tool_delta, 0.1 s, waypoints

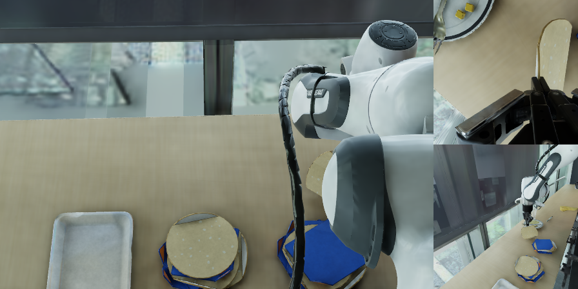R 250 1104 670, 0 100 0, -59 0 -81, 3. Camera 1211, 0 85 53, 100 0 0

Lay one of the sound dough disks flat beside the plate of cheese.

R495491511500500499499
